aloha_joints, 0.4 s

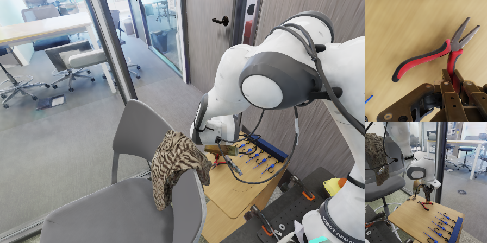R joints 30 40 -19 -130 55 163 9, 484 34 62, 1 4 -100, 74 67 3, 10. Camera 70 435 840, 65 -35 -67, -54 -83 -9
[0.522, 0.698, -0.333, -2.277, 0.953, 2.850, 0.153, 0.12]

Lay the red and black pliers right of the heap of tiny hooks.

[0.518, 0.744, -0.334, -2.233, 0.978, 2.844, 0.222, 0.00]
